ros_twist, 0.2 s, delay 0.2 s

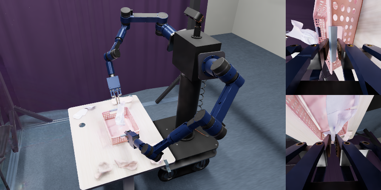R 498 -27 217, -2 62 -79, -97 16 16, 8. L 499 157 75, 9 -89 -45, -1 45 -89, 17. Camera 774 1242 1159, -28 -78 -56, -94 34 0

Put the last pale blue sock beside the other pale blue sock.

right_twist: {linear: {x: 0.160, y: -0.352, z: 0.029}, angular: {x: 0.16, y: 0.18, z: -1.07}}
right_gripper: {position: 0.000}
left_twist: {linear: {x: 0.000, y: 0.000, z: 0.000}, angular: {x: 0.00, y: 0.00, z: 0.00}}
left_gripper: {position: 0.012}
